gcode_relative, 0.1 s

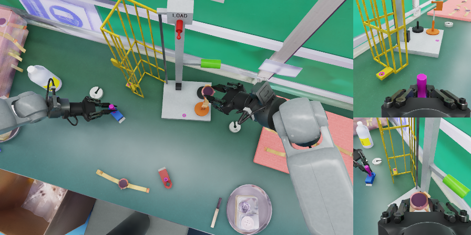R 570 -162 274, 29 63 -72, 91 -41 0, 37. L 480 170 62, 40 -74 -54, -88 -47 0, 17. Camera 295 -137 997, 23 7 -97, 28 -96 0

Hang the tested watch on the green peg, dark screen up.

T1 G91 G1 X12.6 Y-12.0 Z3.0 A-0.2 B-0.2 C-2.5 S0.0
T2 G91 G1 X0.0 Y0.0 Z0.0 A0.0 B0.0 C0.0 S0.0
